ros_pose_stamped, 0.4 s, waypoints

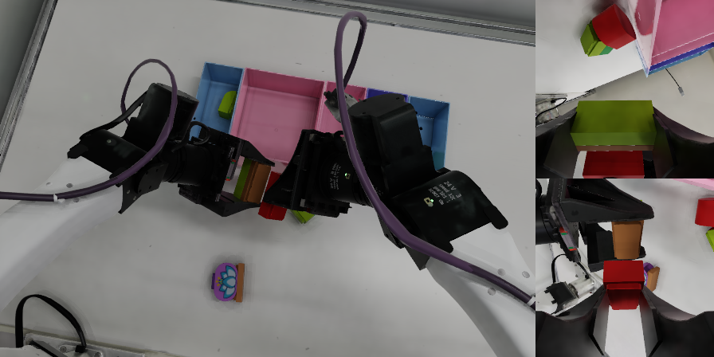R 310 20 188, 18 69 -70, 13 -73 -67, 31. L 338 62 127, 18 -62 -76, 93 -15 34, 63. Camera 187 21 746, 25 4 -97, 17 -99 0
right_pose: {position: {x: 0.3095, y: 0.0204, z: 0.1877}, orientation: {x: -0.922, y: -0.029, z: -0.110, w: 0.369}}
right_gripper: {position: 0.0312}
left_pose: {position: {x: 0.3380, y: 0.0617, z: 0.1266}, orientation: {x: 0.749, y: 0.565, z: -0.124, w: 0.323}}
left_gripper: {position: 0.0633}

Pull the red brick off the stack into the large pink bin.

right_pose: {position: {x: 0.3345, y: 0.0161, z: 0.1801}, orientation: {x: -0.919, y: -0.120, z: -0.183, w: 0.327}}
right_gripper: {position: 0.0000}
left_pose: {position: {x: 0.3124, y: 0.1123, z: 0.1381}, orientation: {x: 0.749, y: 0.563, z: -0.122, w: 0.326}}
left_gripper: {position: 0.0218}
